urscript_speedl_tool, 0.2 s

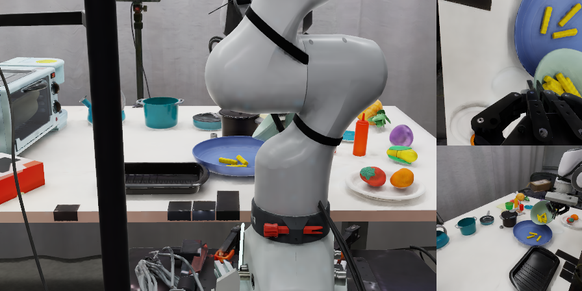R 144 346 1226, 5 100 8, -18 -7 98, 7. Camera 480, 0 31 95, 100 0 0

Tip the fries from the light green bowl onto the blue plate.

speedl(in_tool([0.000, -0.002, 0.001, 0.00, 0.00, 0.00]), a=5)
rq_move(255)
